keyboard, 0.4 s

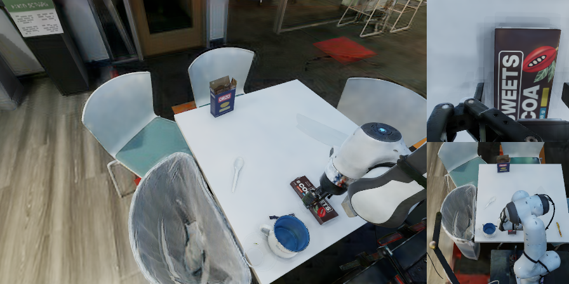R 361 653 305, 0 100 -1, -92 0 -40, 88. Camera 672, 1 76 65, 100 -2 0

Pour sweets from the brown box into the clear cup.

> x1
